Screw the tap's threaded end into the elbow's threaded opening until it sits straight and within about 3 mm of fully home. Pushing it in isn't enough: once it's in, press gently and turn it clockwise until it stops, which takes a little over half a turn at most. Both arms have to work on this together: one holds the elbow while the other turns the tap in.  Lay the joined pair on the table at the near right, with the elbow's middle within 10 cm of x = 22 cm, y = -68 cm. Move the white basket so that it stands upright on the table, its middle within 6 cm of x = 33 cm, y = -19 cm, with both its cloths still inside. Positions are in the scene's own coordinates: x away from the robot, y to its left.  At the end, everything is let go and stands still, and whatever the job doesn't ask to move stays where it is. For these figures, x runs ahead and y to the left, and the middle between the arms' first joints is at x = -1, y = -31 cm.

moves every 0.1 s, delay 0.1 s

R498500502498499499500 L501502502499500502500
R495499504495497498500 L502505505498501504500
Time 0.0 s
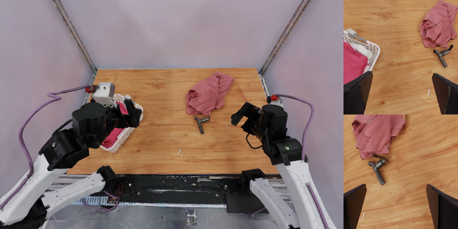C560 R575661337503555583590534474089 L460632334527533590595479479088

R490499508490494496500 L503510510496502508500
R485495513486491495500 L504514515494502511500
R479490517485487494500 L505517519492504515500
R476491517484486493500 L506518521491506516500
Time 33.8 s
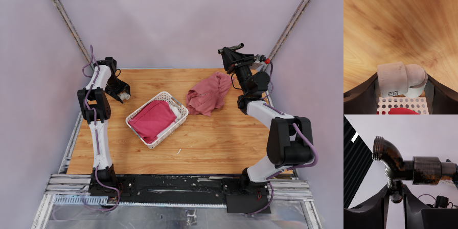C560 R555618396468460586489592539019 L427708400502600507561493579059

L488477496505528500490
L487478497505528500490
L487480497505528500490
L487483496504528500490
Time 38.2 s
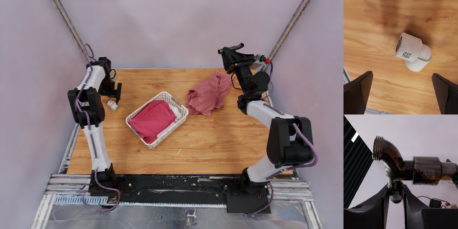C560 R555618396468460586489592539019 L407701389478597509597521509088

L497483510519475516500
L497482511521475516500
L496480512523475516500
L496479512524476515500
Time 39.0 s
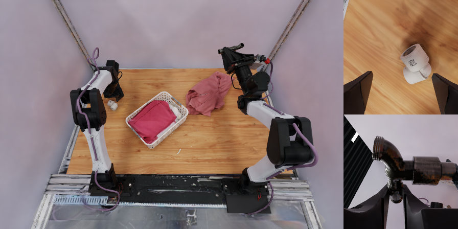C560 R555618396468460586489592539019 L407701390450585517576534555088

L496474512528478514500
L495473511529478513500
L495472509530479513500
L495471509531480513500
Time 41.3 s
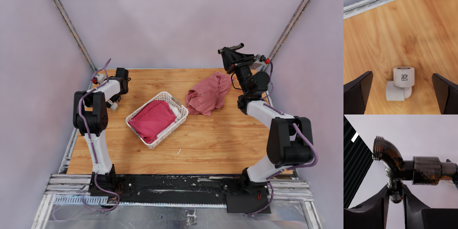C560 R555618396468460586489592539019 L405698393422557526535504594088

L499486501504499503500
L498491500503499502500
L498494500
L499495500
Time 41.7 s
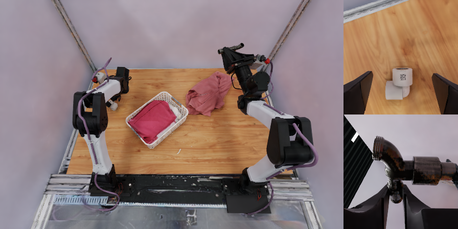C560 R555618396468460586489592539019 L405696394421554527534502594088

L499495500
L499495500
L499495500
L499495500
L499495500
L499495500
L499495500
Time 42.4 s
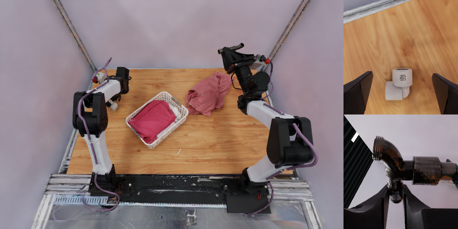C560 R555618396468460586489592539019 L405695394420554528534502594088

L499495500
L499496500
L500497500
hold
hold
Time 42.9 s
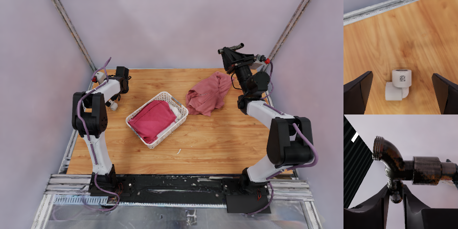C560 R555618396468460586489592539019 L405694394420553528534501594088

hold
L502511497499499500500
L503521494499498500500
L504531492499497500500
L505538491499496500500
L503538495499497500500
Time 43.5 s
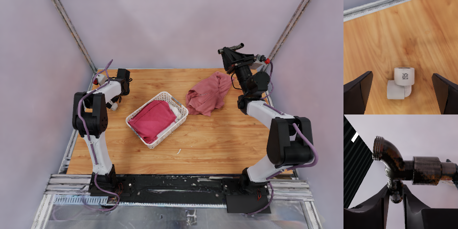C560 R555618396468460586489592539019 L406697392420553527532500595088

L502540497
L500539498497499500500
L499536499
L500533500
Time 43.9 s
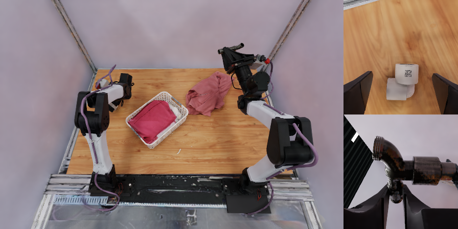C560 R555618396468460586489592539019 L406704391419553526530499595088

L500533500
L499534498497499500500
L499535497496499500500
L499530497496500500500
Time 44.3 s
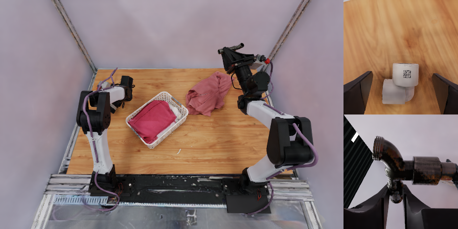C560 R555618396468460586489592539019 L406708392419553527530498595088

L499525497496500500500
L499520496496500500500
L499512497496500500460
L499506496496500500460
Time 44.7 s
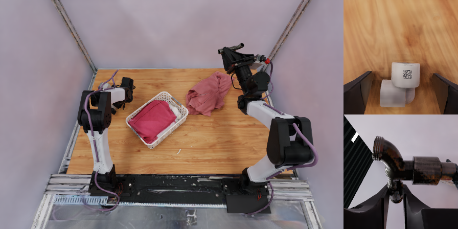C560 R555618396468460586489592539019 L406711392419553527530497595083

L499506496495500500460
L499506496495500500460
L499503496495500500460
L499500496496500500460
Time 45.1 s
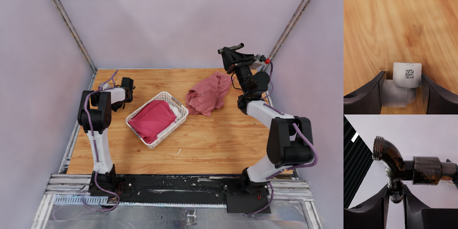C560 R555618396468460586489592539019 L406711392419552527530498595050

L500501497496500500460
L500501497496500500490
L500501498496500500490
L500501499497500500490
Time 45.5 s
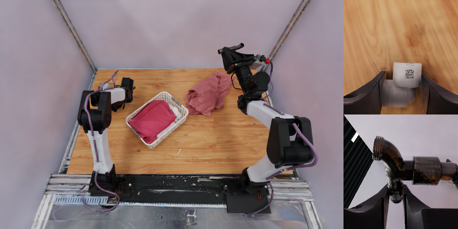C560 R555618396468460586489592539019 L406711391419552526530499596049

hold
hold
hold
R500503500 L501486500
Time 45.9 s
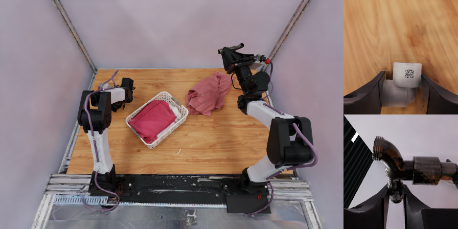C560 R555618396468460586489592539019 L406711391419552525529500596049

R500507500 L501472501
R500510500 L502458503501500499490
R500513500 L503448504504500498490
R500516501 L504448504506501497490
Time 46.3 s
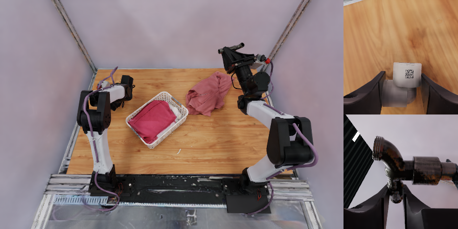C560 R555617396468459585488591540019 L406705390418553524529502596049

R500516502 L512453509509502491490
R500514502 L521460513510504486490
R500511502 L522473514509504486490
R500510501 L528475518511505482490
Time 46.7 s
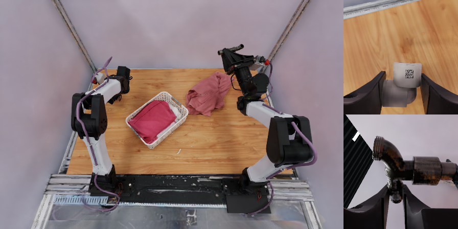C560 R555619396468458585488591540019 L408690393421554529530493595049

R500511502 L531475519513506479490
R500511502 L536472523515507475490
R500511502 L540466526518508473490
R499511502 L533472521515506479490
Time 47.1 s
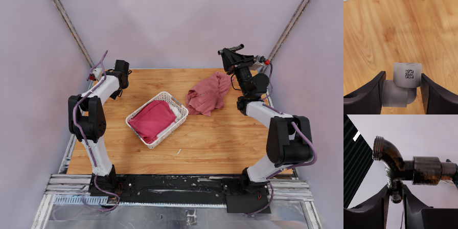C560 R555618396468458585488591541019 L415684397432563538531478592049

R499511502 L535474521514507479490
R499511502 L538474522514508478490
R500511502 L532478520512507481490
R500511502 L536471521515508479490
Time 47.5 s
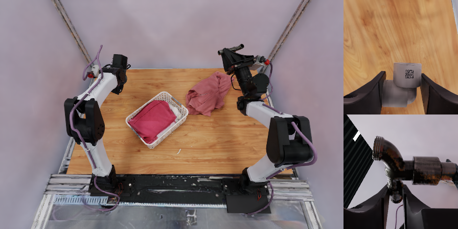C560 R555618396468458585488591540019 L422678401445568547530463588049

R500511502 L539466523517509478490
R500508502 L534469521515508481490
R500503501 L538465523517510479490
L541462524518511477490
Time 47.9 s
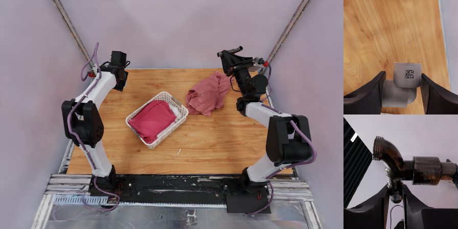C560 R555621396468460586488592538019 L429674404457572555528452583049

L547458524520513474490
L551454524521514473490
L554452522522516472490
L555453519521517472490
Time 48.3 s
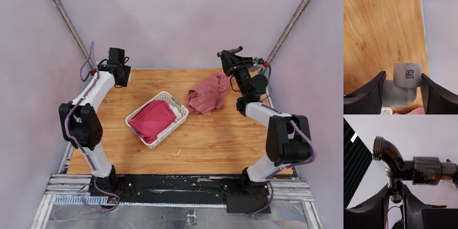C560 R555622396468460586488592538019 L439667408475571567523438575049

L555455514521518472490
L554458509519519472490
R497499499500499499490 L554460504518520473490
R495499498 L554457503519521473490
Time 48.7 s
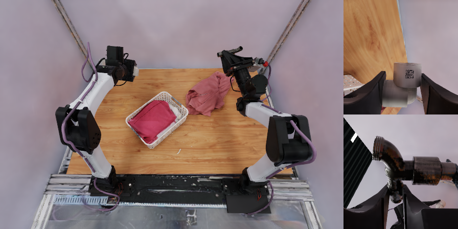C560 R555621396468460586488592538019 L451658411499563578515423562049

R488499497500497499490 L553456498519523474490
R483499495500496499490 L552454493519524474490
R473499493500493499490 L551452487519525475490
R464499490500491499490 L550451483520526475490
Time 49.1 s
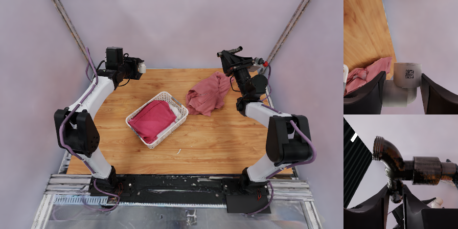C560 R554621396467460586488592538019 L462651410522552582506415552049

R457499487500489499490 L549450478520527476490
R454499485500489499490 L547450473520529477490
R452499483500488499490 L544451467520530479490
R451499481500488500490 L541451462520531480490
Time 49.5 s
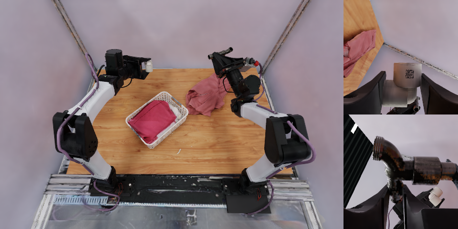C560 R543621393459460582485592537019 L473644405546537581498410543049

R451499479500488500490 L539452456519532481490
R451499478500488499490 L537452452519532482490
R465499484500491499490 L528460461516526486490
R468500483500491499490 L524464457516526488490
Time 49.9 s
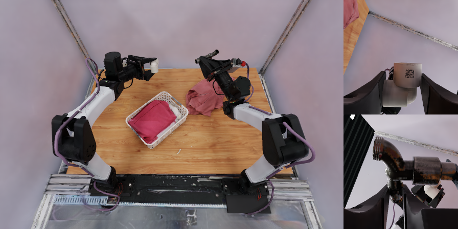C560 R528621387450460577480592535019 L482636396567520572491407535049

R468500482500491499490 L521466452516527489490
R471499484500492500490 L517473457514524491490
R467499481500491500490 L517472451515526492490
R467500480500491500490 L516472448516528492490
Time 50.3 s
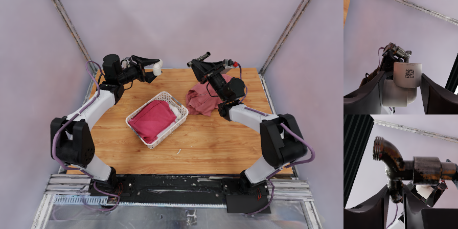C560 R520621383444460573477592533019 L486630387579509561488405530049

R473500483500493500490 L514477452514525494490
R473500482500493500490 L512479448514527495490
R476500484500493499490 L509481447514526496490
R478500485501494499490 L507485448513525497490
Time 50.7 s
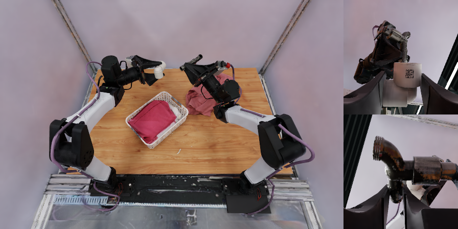C560 R513621378439460568475592531019 L490625378589500546487404525049

R480500486501494499490 L506488451512524497490
R482500487500495500490 L506491456512522498490
R484500489500496500490 L506494461511520499490
R486500490500496499490 L505497466510517499490
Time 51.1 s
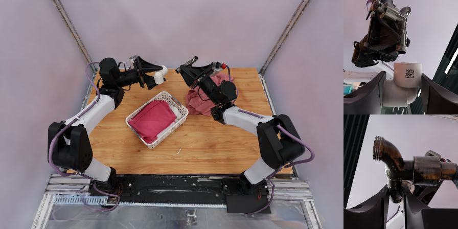C560 R509621375436460566474592530019 L491622368595495530488403521049

R488500492500497499490 L504497471509515499490
R490500493 L504500478507512500490
R491500493 L505502484507510500490
R490500493500497500490 L506505488506509500490
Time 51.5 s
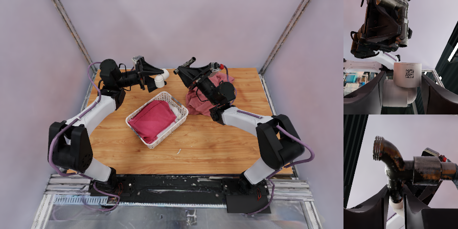C560 R507621374435460564473592530019 L493621363597493521489402518049

R491500493 L507507491506508500490
R491500494 L507509494505507500490
R492500494 L506510496504507501490
R493500495 L504511498503506501490
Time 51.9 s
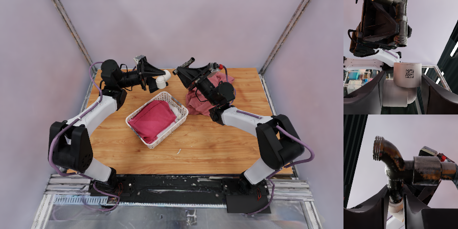C560 R506621373434460564473592530019 L495620361598492518489402516049

R493500495 L502510498502505501490
R493500495 L501508497503505501490
R494500495 L501507497503505501490
R494500495 L501507497503505501490
R494500495 L501507497503505501490
R494500495 L501507497503505501490
R494500496 L501507497503505501490
